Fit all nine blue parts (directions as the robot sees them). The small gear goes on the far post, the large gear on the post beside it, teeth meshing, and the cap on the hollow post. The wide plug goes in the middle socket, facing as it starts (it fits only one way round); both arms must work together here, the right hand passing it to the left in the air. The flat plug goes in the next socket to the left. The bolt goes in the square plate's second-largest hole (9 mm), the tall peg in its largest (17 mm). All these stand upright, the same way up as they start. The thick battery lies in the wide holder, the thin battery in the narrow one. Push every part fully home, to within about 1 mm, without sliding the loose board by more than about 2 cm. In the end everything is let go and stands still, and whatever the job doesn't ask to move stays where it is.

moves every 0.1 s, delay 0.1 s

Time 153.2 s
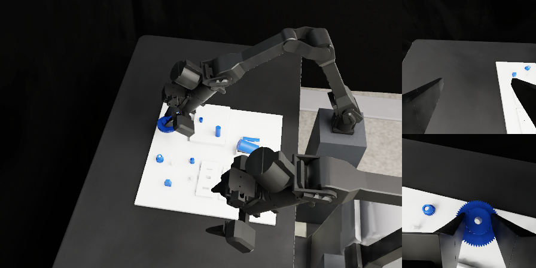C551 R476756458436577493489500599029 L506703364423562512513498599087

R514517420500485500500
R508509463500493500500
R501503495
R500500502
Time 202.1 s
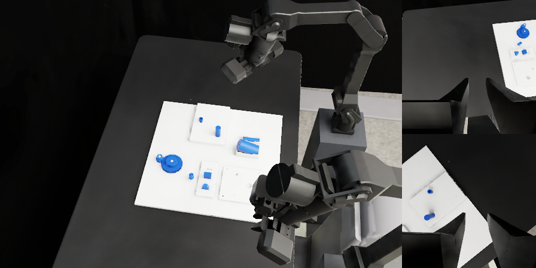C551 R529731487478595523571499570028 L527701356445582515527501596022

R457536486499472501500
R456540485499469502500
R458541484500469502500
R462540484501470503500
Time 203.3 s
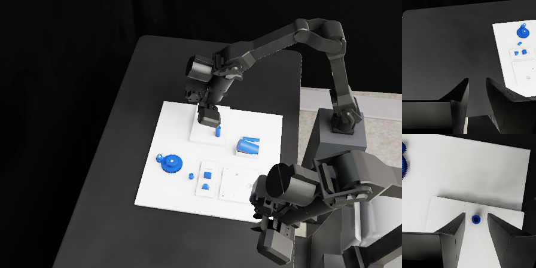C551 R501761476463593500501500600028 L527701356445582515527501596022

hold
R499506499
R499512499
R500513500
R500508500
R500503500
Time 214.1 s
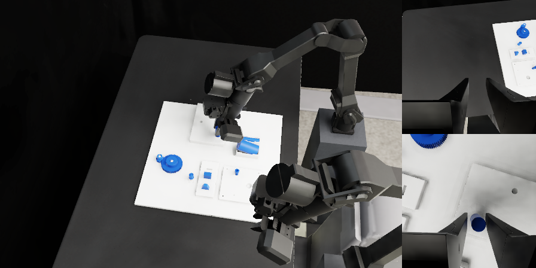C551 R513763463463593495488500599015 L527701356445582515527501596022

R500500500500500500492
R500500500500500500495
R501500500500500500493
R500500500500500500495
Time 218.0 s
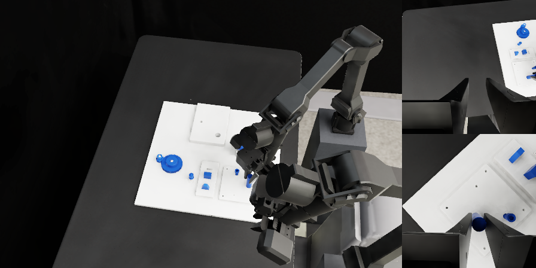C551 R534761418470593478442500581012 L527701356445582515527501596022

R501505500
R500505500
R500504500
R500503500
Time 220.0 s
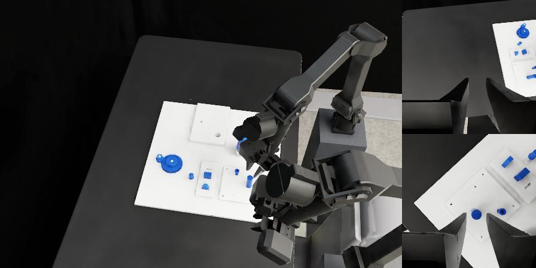C551 R538749421470593478442500581025 L527701356445582515527501596022

R529463522
R529462521
R528462521
R517477513
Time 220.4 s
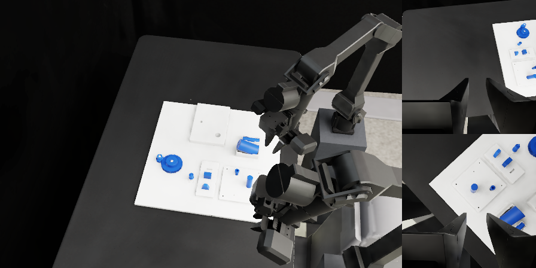C551 R550733429470593478442500581025 L527701356445582515527501596022

R506492504
hold
hold
hold
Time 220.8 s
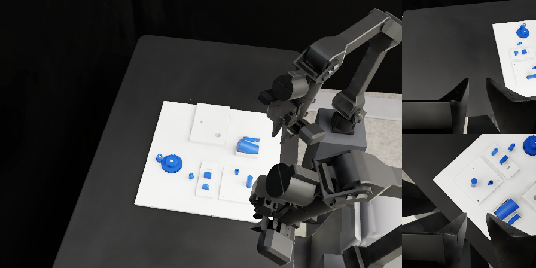C551 R551731430470593478442500581025 L527701356445582515527501596022

R500499501500500500519
R500497500500500500519
R500497500500500500509
hold
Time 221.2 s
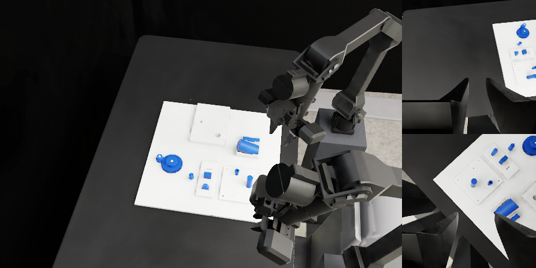C551 R551730430470593478442500581046 L527701356445582515527501596022

hold
hold
R497504501500502500500
R490513505500509501500
R482525510500517503500
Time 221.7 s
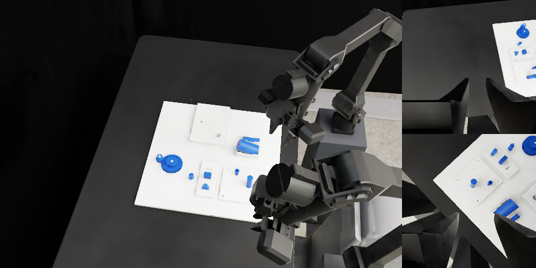C551 R550732431469593479445500584045 L527701356445582515527501596022

R476534517500524504500
R475539522499529505500
R478540526498531507500
R482538528498530508500
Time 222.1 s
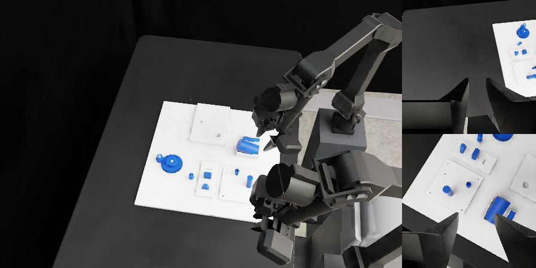C551 R541747439456589493481498598045 L527701356445582515527501596022

R487534527498527507500
R492526522498521506500
R496515514498513504500
R498506507499506502500
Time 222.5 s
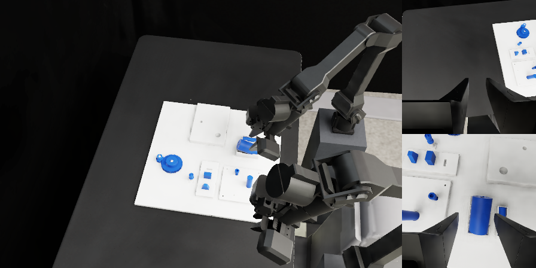C551 R537758448448585505511501599045 L527701356445582515527501596022

R500502502
hold
hold
hold
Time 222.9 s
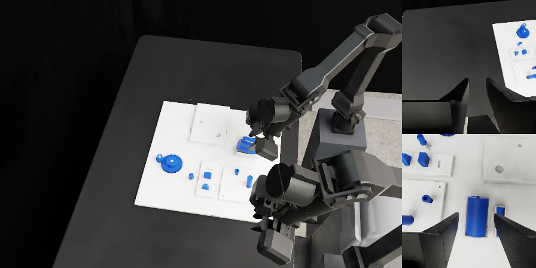C551 R537758448447585506512501599045 L527701356445582515527501596022

hold
R499504501500501499500
R497507500500503499500
R497508501500504499500
R497507500500503500500
R497506501500503500500
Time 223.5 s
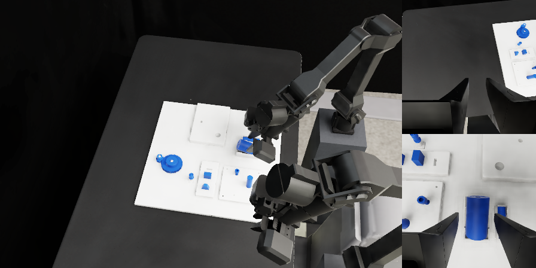C551 R536761448449586508516500599045 L527701356445582515527501596022

R498506501
R498506500
R498506501
R499504500
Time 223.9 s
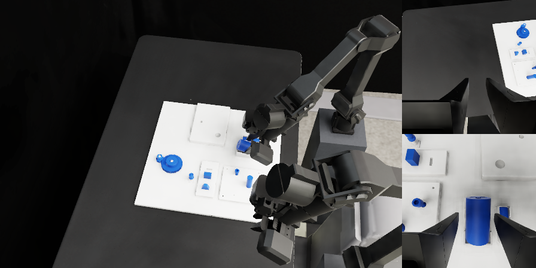C551 R535763449449585509518501598045 L527701356445582515527501596022

R499502500
R500502500
R500501500500500500494
R500501500500499500494
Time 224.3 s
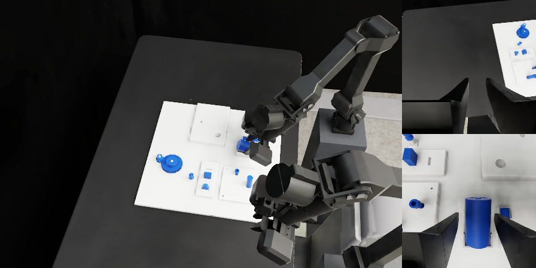C551 R535764449449585509518500598040 L527701356445582515527501596022

R500501500500499500488
R500500499500500500488
R500500499500500500488
R500500500500500500488
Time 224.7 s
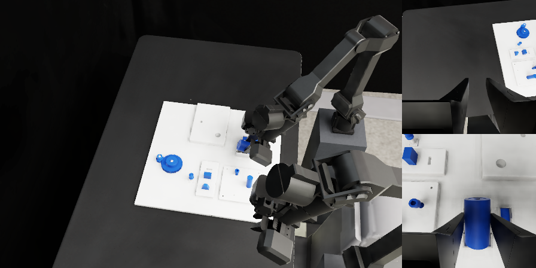C551 R535764448449585509517500599030 L527701356445582515527501596022

R500500500500500500488
R500500500500500500488
R500500501500500500494
R500500500500500500494
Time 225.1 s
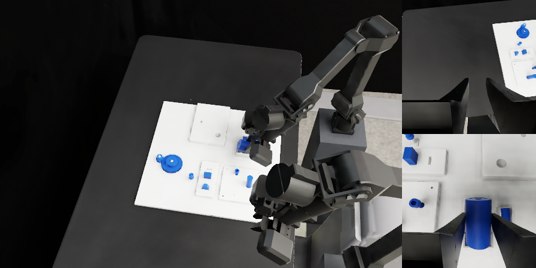C551 R535764449449585509517500598028 L527701356445582515527501596022

R500497501499500493494
R500493501498499486504
R500493500497499484500
R502495500497499486500
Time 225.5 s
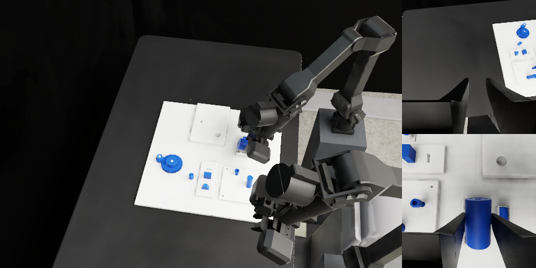C551 R535762449462592506517500599028 L527701356445582515527501596022

R500495499498500488500
R501496500498500487500
R501497500499499492500
hold
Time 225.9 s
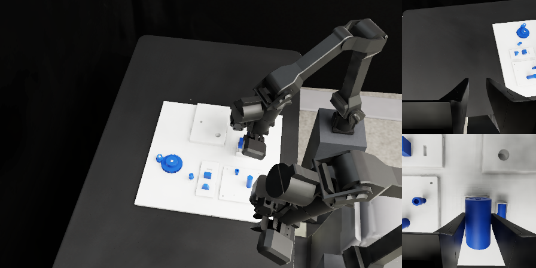C551 R535761449477597504517500599028 L527701356445582515527501596022

hold
hold
hold
R499500499500502498500
R499501499499504496500
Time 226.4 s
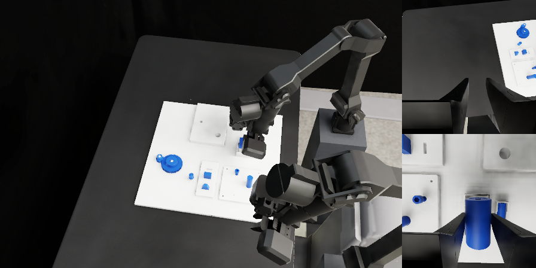C551 R535761449478597504517500599028 L527701356445582515527501596022

R499502500499503497500
R500503500
R500504501
R500504500
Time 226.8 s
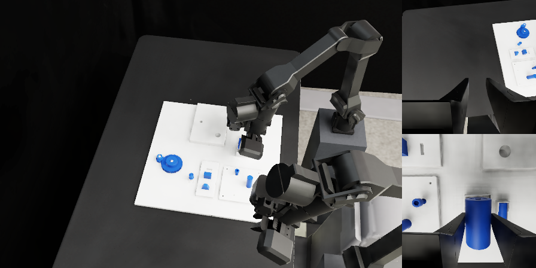C551 R535762449480598504520501598028 L527701356445582515527501596022

R500504500
R500504500
R500505500
R500504501
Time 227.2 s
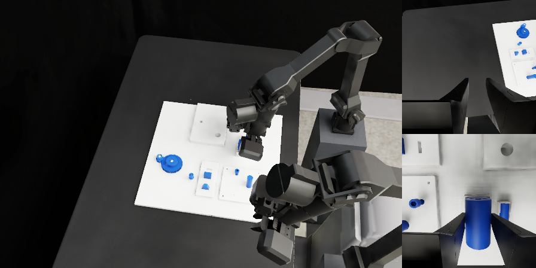C551 R535763448480598504520501598029 L527701356445582515527501596022

R500504501
R500504500
R500504500
R500504500
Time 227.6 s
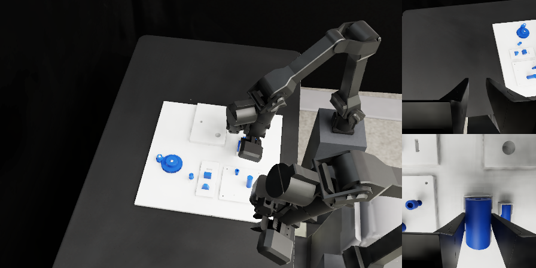C551 R535765449480598504520500598029 L527701356445582515527501596022

R500502500
hold
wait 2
R500500501500500500514
R500499500500500500510
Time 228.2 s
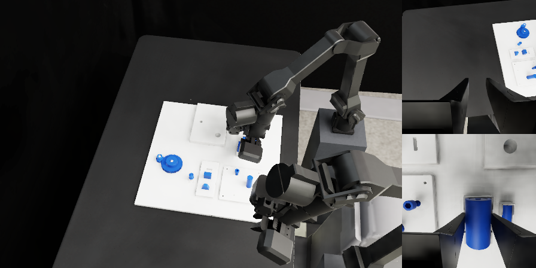C551 R535765449480598504520500598033 L527701356445582515527501596022

R500499500500500500505
hold
R500493500
R500486500
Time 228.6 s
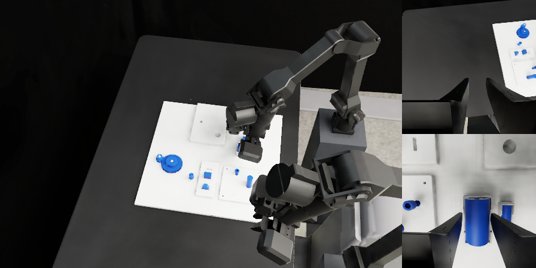C551 R534764449480598504520500598036 L527701356445582515527501596022

R500481500
R500479500
R513471505
R527465509
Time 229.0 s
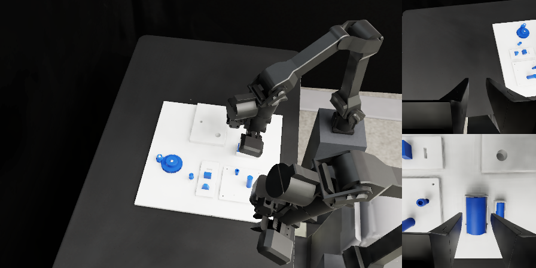C551 R536755449480598504520501598036 L527701356445582515527501596022

R534462511
R535462512
R533461512
R533461512
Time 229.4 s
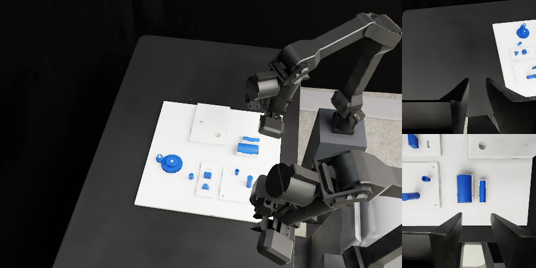C551 R549739454480598504519500598036 L527701356445582515527501596022

R519477507
R506492502
hold
hold
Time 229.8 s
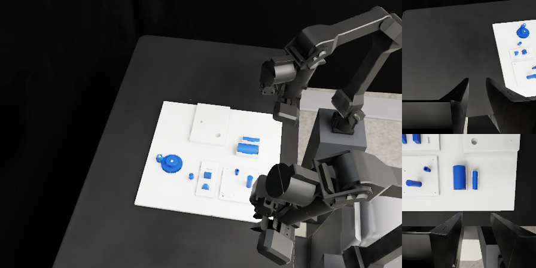C551 R554733455480598503519501598036 L527701356445582515527501596022

hold
hold
hold
hold
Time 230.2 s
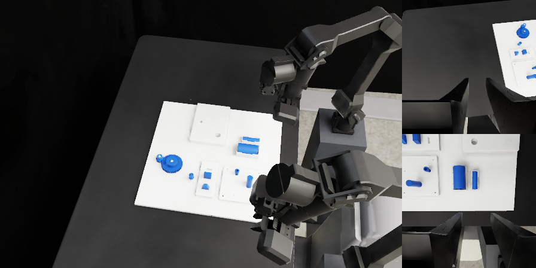C551 R554733455480598504519501598036 L527701356445582515527501596022

hold
hold
hold
hold
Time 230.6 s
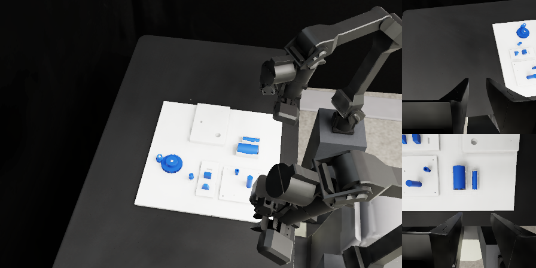C551 R554733455480598504520500598036 L527701356445582515527501596022

hold
hold
hold
hold
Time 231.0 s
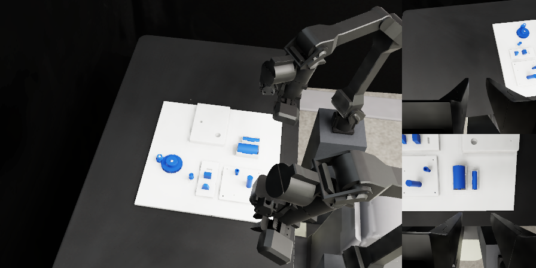C551 R554733455480598504520500598036 L527701356445582515527501596022

done
